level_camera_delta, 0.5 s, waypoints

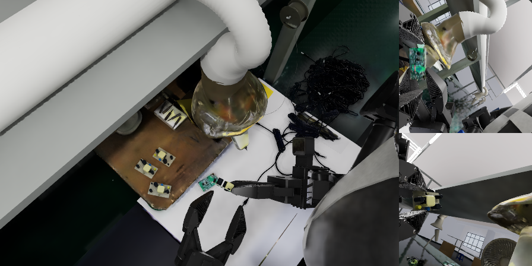R 72 621 134, -92 -38 -9, -39 85 35, 30. L 57 605 109, 42 -12 90, 81 50 -31, 73. Camera 855, 0 92 40, 100 0 0

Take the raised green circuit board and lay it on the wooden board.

R471528517536505479470 L456553472467460479501
